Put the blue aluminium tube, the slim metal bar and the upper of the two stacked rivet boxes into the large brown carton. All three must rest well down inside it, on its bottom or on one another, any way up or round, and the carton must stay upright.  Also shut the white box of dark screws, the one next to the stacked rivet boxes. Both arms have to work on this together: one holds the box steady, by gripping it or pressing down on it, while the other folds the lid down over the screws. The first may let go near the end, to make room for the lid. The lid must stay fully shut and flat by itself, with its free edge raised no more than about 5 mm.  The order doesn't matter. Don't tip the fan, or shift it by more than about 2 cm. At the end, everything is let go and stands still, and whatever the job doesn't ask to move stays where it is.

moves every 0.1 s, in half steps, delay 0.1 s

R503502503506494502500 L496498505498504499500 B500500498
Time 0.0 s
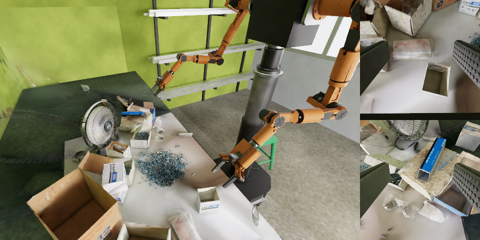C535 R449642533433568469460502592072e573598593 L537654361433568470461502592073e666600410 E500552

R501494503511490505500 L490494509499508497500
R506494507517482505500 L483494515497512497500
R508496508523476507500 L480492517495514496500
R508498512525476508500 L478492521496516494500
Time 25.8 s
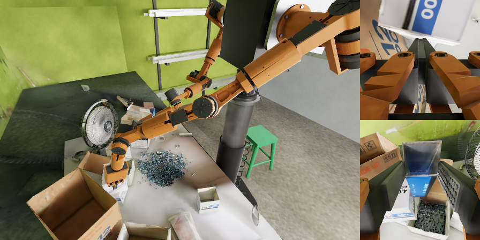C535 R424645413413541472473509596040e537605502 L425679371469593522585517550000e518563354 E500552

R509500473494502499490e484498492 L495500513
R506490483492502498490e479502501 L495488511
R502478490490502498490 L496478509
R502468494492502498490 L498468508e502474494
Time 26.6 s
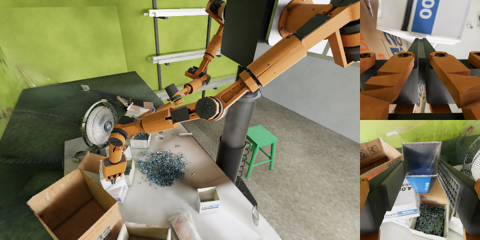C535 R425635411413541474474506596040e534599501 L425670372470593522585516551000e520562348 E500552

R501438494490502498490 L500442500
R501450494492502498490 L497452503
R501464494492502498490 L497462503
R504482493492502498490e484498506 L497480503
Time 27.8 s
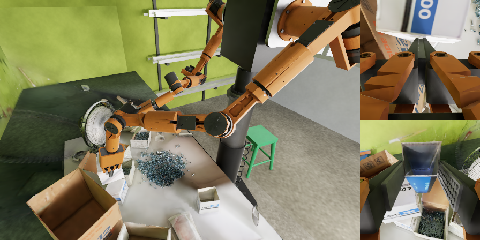C535 R425623411413541473474508596040e529599503 L425658372470593521585516550000e524566337 E500552

R503500495492500498490 L499498506
R501500494494502499490 L497498505
R501498494494502499490 L497498505
R503498495494502499490 L496496507
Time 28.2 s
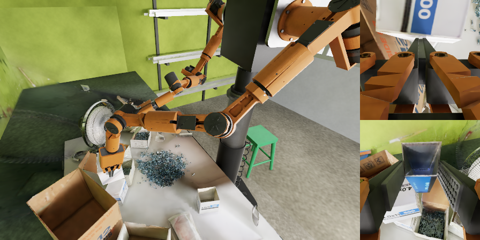C535 R425623411413541473474508596040e529600503 L425658372470593521585516550000e524566337 E500552

R503498495492502498490 L496496507
R503498495492500498490 L497498505
R503498495494500499490 L499498506
R501500494494502499490 L497498505
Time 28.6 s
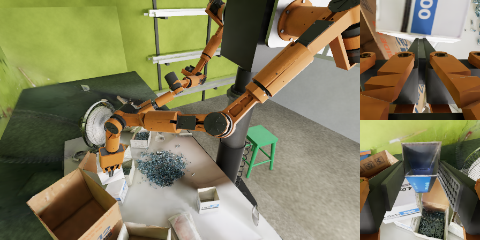C535 R425622411413541473474508596040e529600503 L425658372470593521585516550000e524566337 E500552

R501500494492502498490 L497498505
R504498493492502498490 L497498505
R503498495494502499490 L497496505
R503498495494500499490 L497496505
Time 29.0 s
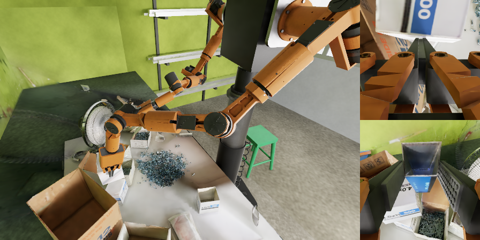C535 R425622411413541473474508596040e529599503 L425658372470593521585516550000e524566337 E500552

R503500495492500498490 L497498505
R501500494492502498490 L497498505
R501498494494502499490 L497496505
R503498495494500499490 L499498506
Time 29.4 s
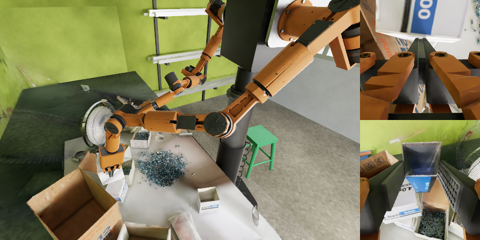C535 R425623411413541473474508596040e529600503 L425658372470593521585516550000e524566337 E500552

R503500495495500497490 L497498505
R503500495495502497490 L497498505
R503498495492502498490 L497496505
R503498495492502498490 L497496505
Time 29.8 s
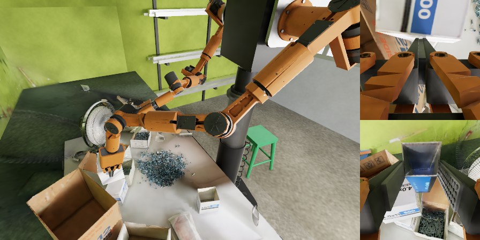C535 R425622411413541473474508596040e529599503 L425658372470593521585516550000e524566337 E500552

R501498494494502499490 L497498505
R501498494494502499490 L497498505
R503500495492500498490 L499498506
R503500495492500498490 L497496505
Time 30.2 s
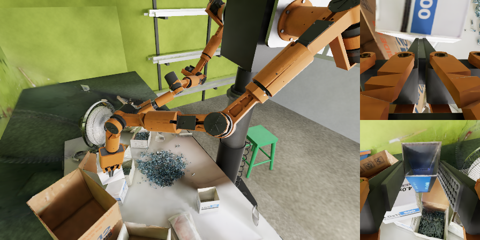C535 R425622411413541473474508596040e529599503 L425658372470593521585516550000e524566337 E500552

R501500494494502499490 L497498505
R501498494494502499490 L497498505
R503498495494500499490 L497496505
R503500495494500499490 L497498505
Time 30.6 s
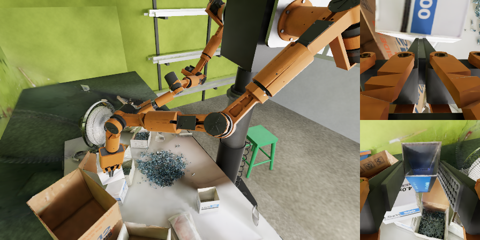C535 R425622411413541473474508596040e529599503 L425658372470593521585516550000e524566337 E500552

R503500495494502499490 L496498507
R503498495492502498490 L497498505
R503498495492502498490 L497496505
R501500494494502499490 L497496505
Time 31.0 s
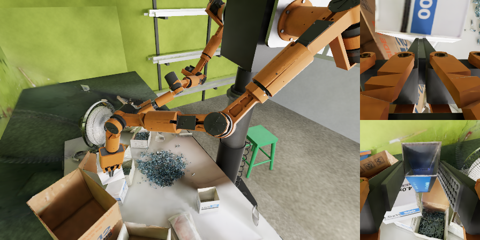C535 R425622411413541473474508596040e529599503 L425658372470593521585516550000e524566337 E500552

R501500494494500499490 L497498505
R503498495494500499490 L497498505
R503498495494502499490 L497496505
R503500495494502499490 L497496505
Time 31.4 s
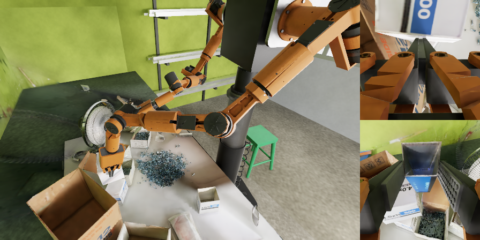C535 R425622411413541473474508596040e529600503 L425658372470593521585516550000e524566337 E500552

R503500495492500498490 L499498506
R501500494492500498490 L499498506
R501500494495502497490 L497498505
R503498495494502499490 L497498505
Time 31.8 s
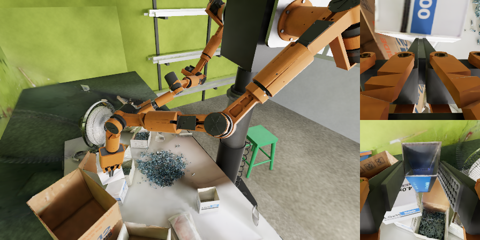C535 R425622411413541473474508596040e529600503 L425658372470593521585516550000e524566337 E500552

R503498495494502499490 L496496507
R503498495494502499490 L497496505
R503500495494500499490 L497498505
R503500495492500498490 L497498505
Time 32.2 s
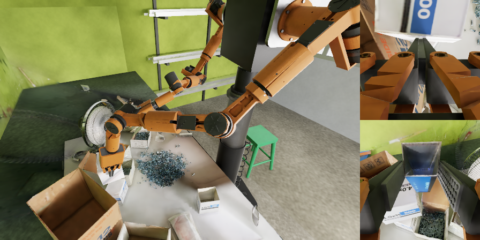C535 R425622411413541473474508596040e529599503 L425658372470593521585516550000e524566337 E500552

R501500494492502498490 L497498505
R501498494494502499490 L497496505
R503498495 L497498505
R503500495494500499490 L496498507
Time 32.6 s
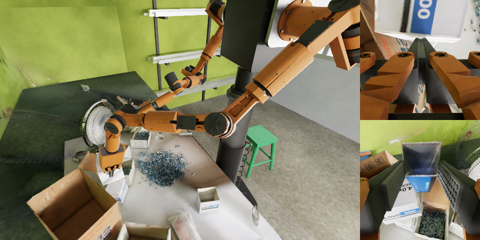C535 R425622411413541473474509596040e529599503 L425658372470593521585516550000e524566337 E500552

R503500495494500499490 L497498505
R503500495494502499490 L497496505
R503498495494502499490 L497496505
R503498495495500497490 L497498505
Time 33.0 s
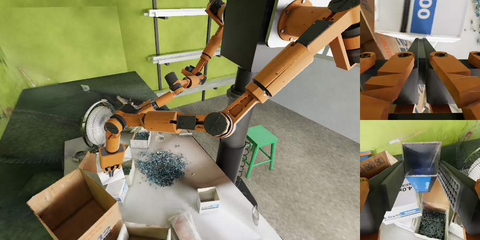C535 R425622411413540473474508596040e529599503 L425658372470593521585516550000e524566337 E500552

R501500494495500497490 L499498506
R501500494492502498490 L497498505
R503498495492502498490 L497496505
R503498495494502499490 L497496505
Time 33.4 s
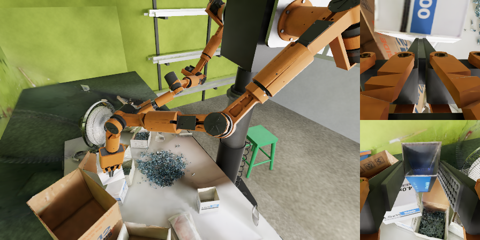C535 R425622411413541473474509596040e529599503 L425658372470593521585516550000e524566337 E500552

R501486496494498499490 L498484508502498500500
R500472500494494499490 L501470511502494500500
R497452503492492498490 L503450511501490502500
R497438503492490498490 L507436512500488502500
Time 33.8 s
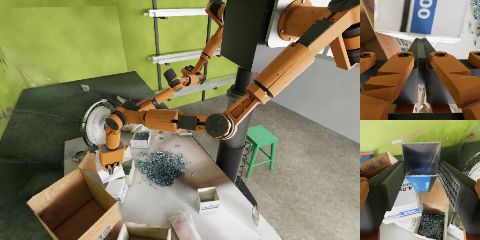C535 R424618411414541470471508595040e527600505 L426654373469593520583516553000e525566335 E500552

R497434503492488498490e452496535 L507432512500488502500
R497434505493488496490e445492536 L507432514501488502500e507508496
R484444490495486497490 L495442495501486502500e502504500
R474456471493484496490 L485456478502482500500
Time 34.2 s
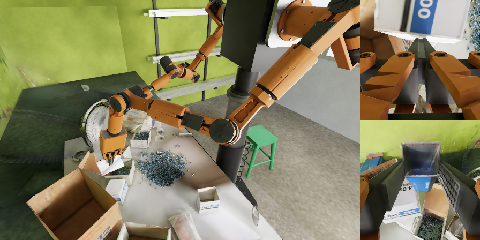C535 R422605412417541462461508592040e518598511 L427640374467593517577517561000e527566332 E500552

R468478455493486496490 L476476465502484500500
R462494445493488496490 L471490460500486502500
R462498441494488499490 L471496460500488502500
R461496443494488499490 L469496459501488502500
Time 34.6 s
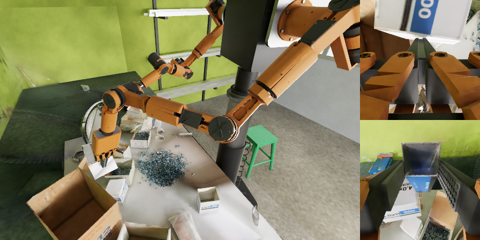C535 R414601404422541452451509587040e508592510 L423637365466593512570517570000e525564331 E500552

R463498443495488497490 L469496459502488500500
R463498441495488497490 L471496460502488500500
R462498441495488497490 L469496459501488502500
R462498441493488494490 L469496459501488502500
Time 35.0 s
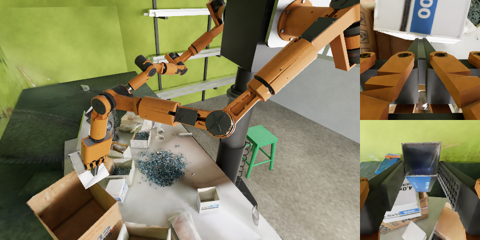C535 R405601392427541445443508581040e499584506 L418637355465593509563516576000e523560332 E500552

R463498443493490494490 L469496461501486502500
R463496443495490497490 L469496461501486502500
R462494441495488497490 L469496459501488502500
R462496441493488494490 L469496459501488502500
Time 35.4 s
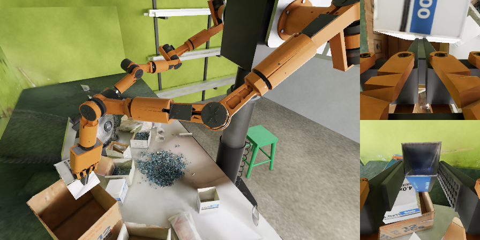C535 R396602381434541438435508575040e492573499 L413637346464593506555517582000e520555333 E500552

R466508446493490494490e499436432 L467508459501488502500
R469516451493492496490e533452403 L467520459500488502500
R486540467491498494490 L477538478499492504500
R502566478492500492490e530514446 L487556495
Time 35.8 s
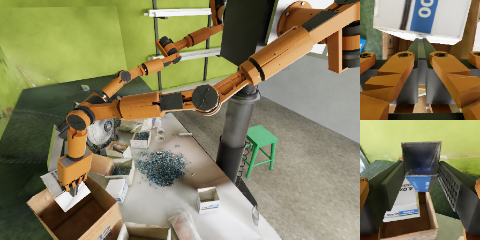C535 R389604371438540432428506569040e492563486 L408641337463593502548517586000e515550338 E500552

R507576487492502492490 L494568500501498504500
R508574494491504494490 L495568503
R507570498493504494490 L495568505499500504500
R506542493493502494490 L495538505
